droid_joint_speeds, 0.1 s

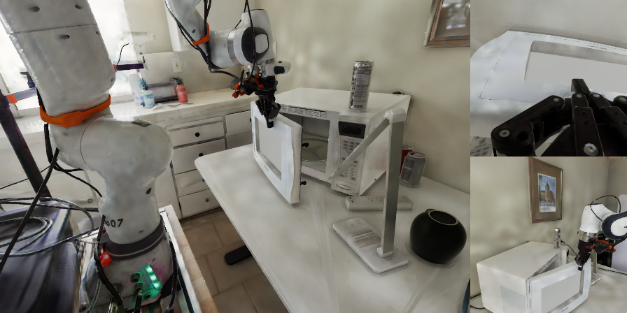R joints 41 -8 -18 -135 -8 136 30, 486 191 282, 13 1 -99, 5 100 2, 1. Camera 48 -470 535, 37 83 -42, 90 -44 -8

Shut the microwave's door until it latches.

[-0.13, 0.45, -0.06, 0.53, 0.34, -0.12, -0.75, 1.00]
